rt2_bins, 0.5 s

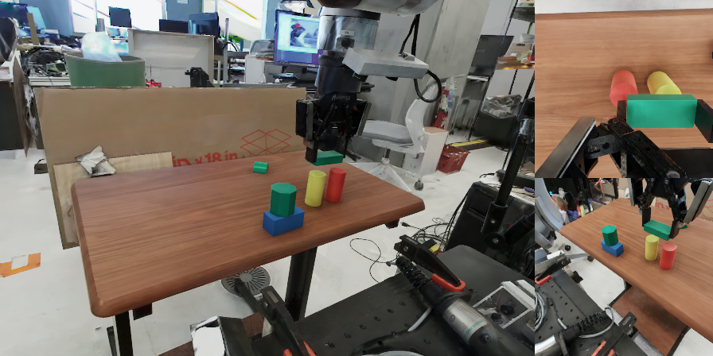R 514 -59 92, -2 1 -100, -3 100 1, 60. Camera 112 310 273, 78 -49 -40, -50 -86 9

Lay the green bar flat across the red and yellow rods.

0 128 127 117 127 128 127 195
